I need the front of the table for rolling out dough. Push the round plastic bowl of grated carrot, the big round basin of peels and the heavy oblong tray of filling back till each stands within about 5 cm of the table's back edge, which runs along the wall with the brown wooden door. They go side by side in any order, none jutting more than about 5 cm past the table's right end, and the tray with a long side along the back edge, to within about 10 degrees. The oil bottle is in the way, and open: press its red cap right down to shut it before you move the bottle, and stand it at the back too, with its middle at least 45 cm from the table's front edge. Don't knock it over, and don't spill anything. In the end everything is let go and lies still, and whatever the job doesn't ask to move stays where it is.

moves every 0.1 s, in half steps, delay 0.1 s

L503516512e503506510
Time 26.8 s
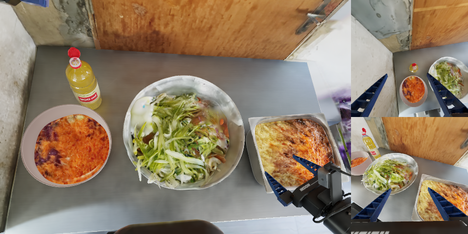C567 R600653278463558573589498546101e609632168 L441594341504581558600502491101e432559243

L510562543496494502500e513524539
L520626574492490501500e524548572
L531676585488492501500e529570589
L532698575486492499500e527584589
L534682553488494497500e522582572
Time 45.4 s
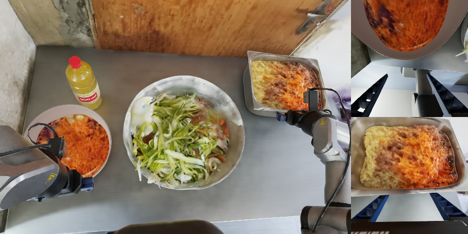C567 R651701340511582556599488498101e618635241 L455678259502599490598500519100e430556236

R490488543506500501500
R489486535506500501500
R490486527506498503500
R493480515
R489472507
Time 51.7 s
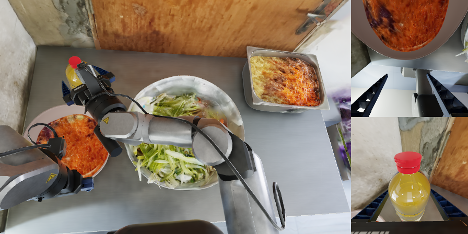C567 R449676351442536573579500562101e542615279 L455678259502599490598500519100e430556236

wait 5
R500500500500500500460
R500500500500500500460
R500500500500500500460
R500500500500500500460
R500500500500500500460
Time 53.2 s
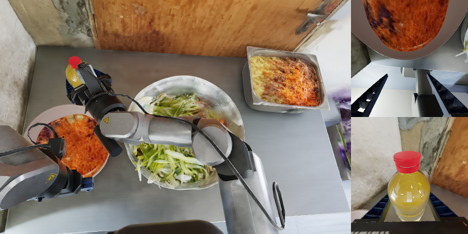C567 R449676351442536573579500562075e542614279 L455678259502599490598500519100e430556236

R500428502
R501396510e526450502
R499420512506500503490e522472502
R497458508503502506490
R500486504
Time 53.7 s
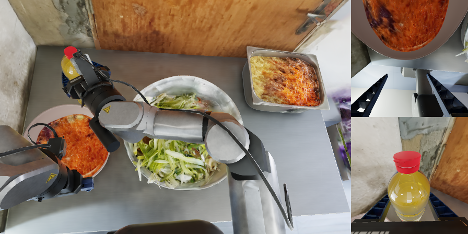C567 R449664350442537572578501562075e546607280 L455678259502599490598500519100e430556236

R501486506
R501484508
R499484508
R499486506
R500488504
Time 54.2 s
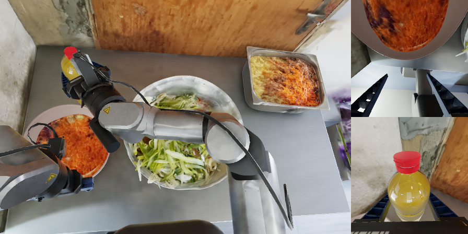C567 R449664350442536573578500562075e546607280 L455678259502599490598500519100e430556236

R500494502
hold
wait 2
R528502528498506500490e510500501
R610508600498524502490e542506508
R733520683498550504490e582518509
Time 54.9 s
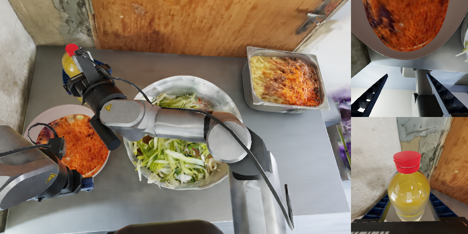C567 R453662354444536574580502560075e548607280 L455678259502599490598500519100e430556236

R689522637498540500490e562516507
R749532636498546500490e576520501
R845544638494556503490e605528495
R807530617500552496490e585520493
R825524576501552494490e584518485
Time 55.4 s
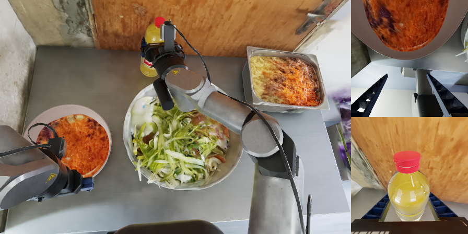C567 R520667392480536591598504520075e567612281 L455678259502599490598500519100e430556236

R824534534496546498490e584522477
R789518527501546492490e570516480
R735506500501536492490e554510481
R623516488496516502490e533508487
R613506492500516496490e525506490
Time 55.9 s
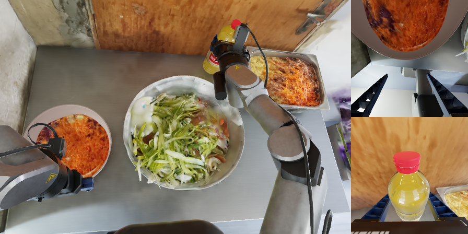C567 R582671400511536592599502488075e583615277 L455678259502599490598500519100e430556236

R541500495500506498490
R490512497
R496504500
hold
hold
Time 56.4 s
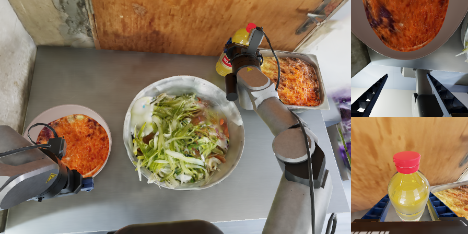C567 R591671399516536592598501483075e586615276 L455678259502599490598500519100e430556236

hold
hold
R500504500
R500508500
R500510500
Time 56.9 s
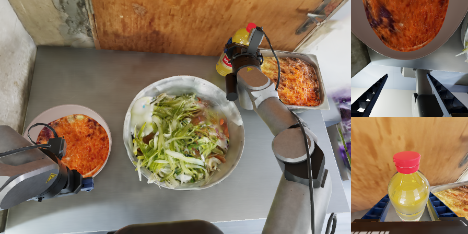C567 R592671399516536592598500483075e586616276 L455678259502599490598500519100e430556236

R500512498
R500510498e511524493
R500512498e513528493
R506512499
R508512497
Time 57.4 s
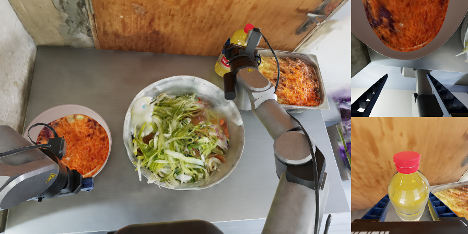C567 R591673399516536592599500483075e587619275 L455678259502599490598500519100e430556236

R502510498
R500510498
R500512498
R500512500
R498510500
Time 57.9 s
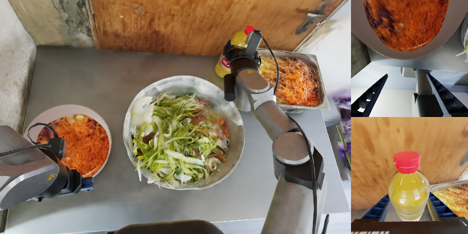C567 R592675399516536592598500483075e587621275 L455678259502599490598500519100e430556236

R500506498
R500504498e506510497
R500504498
R504504498
R504504496
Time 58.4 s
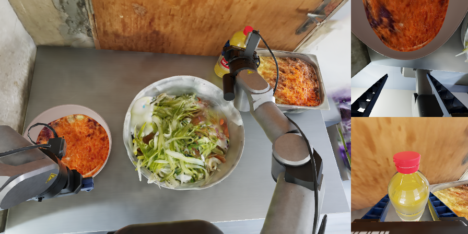C567 R591675399516536592599500483075e587622275 L455678259502599490598500519100e430556236

hold
hold
hold
hold
hold
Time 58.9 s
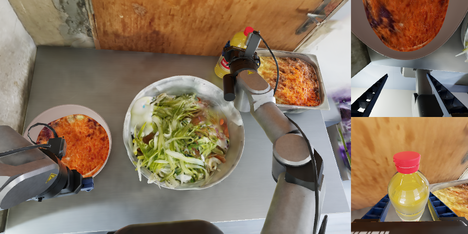C567 R591676399516536592598500483075e587622275 L455678259502599490598500519100e430556236

R500500500500500500526
R500500500500500500526
R500502500500500500522
R496510498498500500505
R496510498
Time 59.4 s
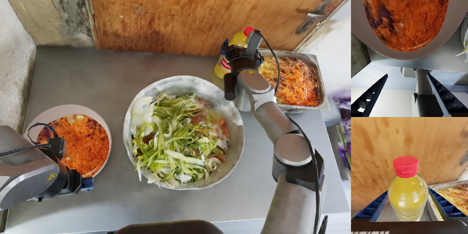C567 R592674399517535592598500482100e587622274 L455678259502599490598500519100e430556236

R496508498
R498504500
R497496488
R496486478
R493464461
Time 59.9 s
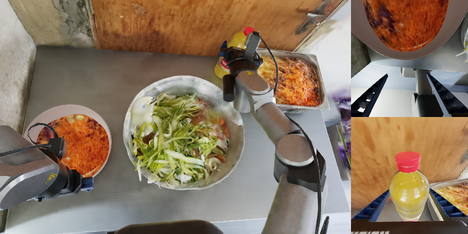C567 R591675397517537592598500482100e589620273 L455678259502599490598500519100e430556236

R490452449
R487446443
R487444441
R488454453
R493464463
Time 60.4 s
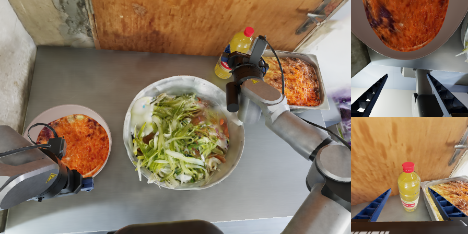C567 R589664384517536592598500482100e601610266 L455678259502599490598500519100e430556236

R496480482
R501492494
R500498500
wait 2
R502498498502500502500e504502496
R502498496501498506500e511504491
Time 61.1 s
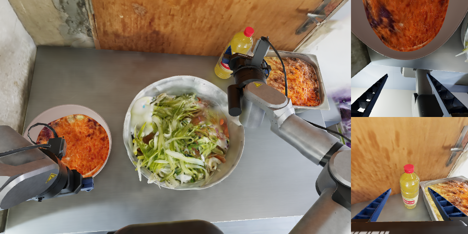C567 R588661381516536592598500482100e605607263 L455678259502599490598500519100e430556236

R503502490503498514500e517506483
R501500486504496522500e526506476
R504496480504496526500e533508467
R510486477505496531500e538508457
R511476471507494535500e542504449
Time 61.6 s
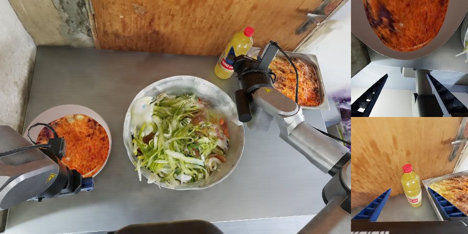C567 R588660378507535593597518486100e610608257 L455678259502599490598500519100e430556236

R513466465509492535500e543498441
R512452459509488533500e542490435
R508444451507486531500e538480429
R503434442506484527500e534470427
R490432435502480520500e526460426
